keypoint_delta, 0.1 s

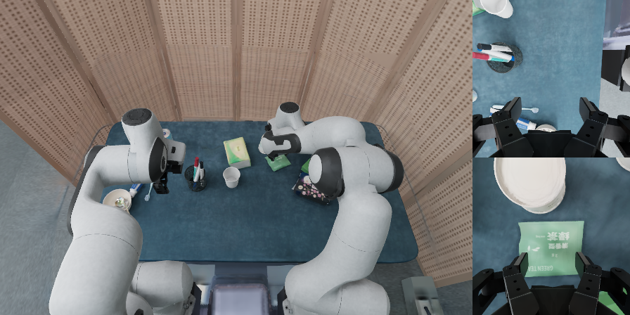R 191 1096 698, 1 100 0, 91 -1 42, 60. L -236 836 437, 1 100 0, -4 0 -100, 72. Camera 1145, -1 85 53, 100 1 0

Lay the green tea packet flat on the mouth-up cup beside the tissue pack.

R499510499497499498504499503 L500500500500500500500500500
